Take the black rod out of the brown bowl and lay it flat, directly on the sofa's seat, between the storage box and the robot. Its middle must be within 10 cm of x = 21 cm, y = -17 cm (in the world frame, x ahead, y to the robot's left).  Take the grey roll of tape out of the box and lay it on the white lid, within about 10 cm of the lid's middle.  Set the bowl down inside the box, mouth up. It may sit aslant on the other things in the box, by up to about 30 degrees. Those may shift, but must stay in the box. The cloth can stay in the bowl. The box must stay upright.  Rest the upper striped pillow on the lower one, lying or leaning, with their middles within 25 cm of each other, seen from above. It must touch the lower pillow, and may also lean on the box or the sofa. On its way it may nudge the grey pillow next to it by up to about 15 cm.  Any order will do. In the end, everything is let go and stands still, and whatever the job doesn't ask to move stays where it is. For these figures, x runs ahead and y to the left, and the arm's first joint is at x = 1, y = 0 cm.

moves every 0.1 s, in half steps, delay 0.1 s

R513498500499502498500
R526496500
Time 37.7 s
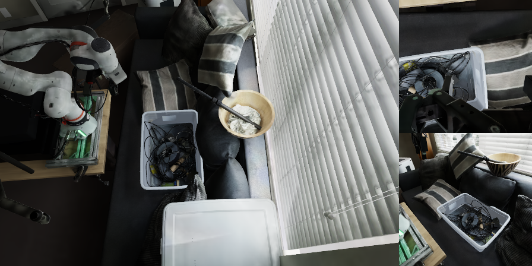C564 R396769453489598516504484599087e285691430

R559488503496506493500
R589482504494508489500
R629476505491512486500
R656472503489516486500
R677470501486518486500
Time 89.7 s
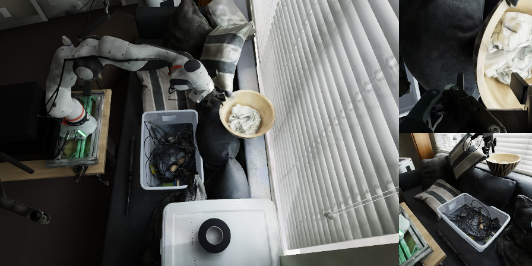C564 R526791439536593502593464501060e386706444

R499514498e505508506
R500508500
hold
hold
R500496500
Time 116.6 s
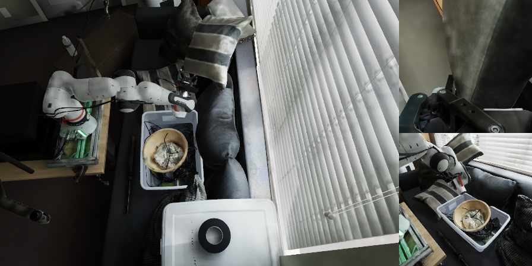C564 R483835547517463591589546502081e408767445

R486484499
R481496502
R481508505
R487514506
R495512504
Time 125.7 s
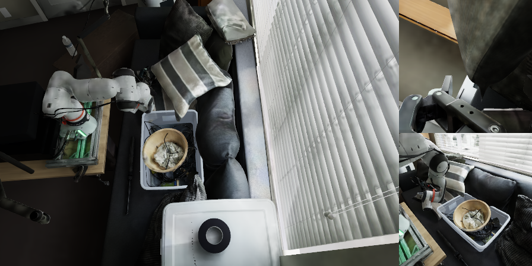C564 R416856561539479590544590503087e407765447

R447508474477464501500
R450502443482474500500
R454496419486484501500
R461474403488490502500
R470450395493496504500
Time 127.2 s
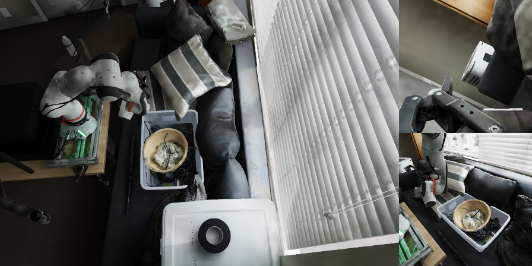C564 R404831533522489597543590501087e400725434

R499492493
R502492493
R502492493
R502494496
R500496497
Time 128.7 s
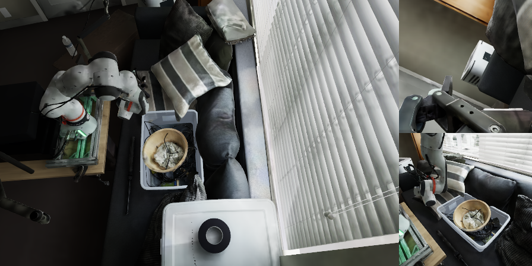C564 R404830532522490597543590500087e399723433

hold
hold
hold
hold
hold
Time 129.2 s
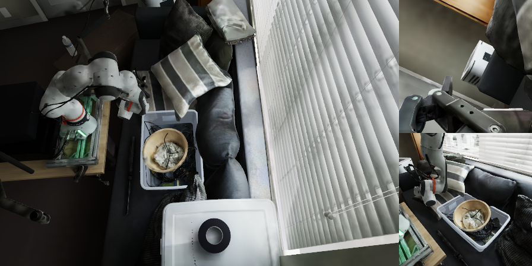C564 R404830532522489597543590500087e399723433

hold
hold
hold
hold
hold
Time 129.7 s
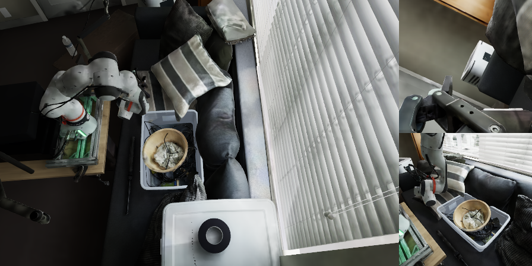C564 R404830532522489597543590500087e399723433

done
